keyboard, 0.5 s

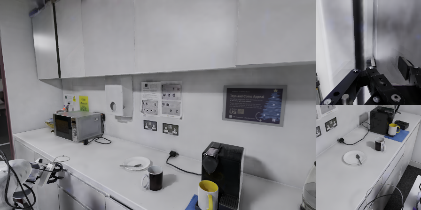R -692 646 1064, 48 52 71, -29 86 -43, 43. Camera 559, 0 12 99, 100 0 0

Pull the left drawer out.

> a23 r4 s33 k7 j5
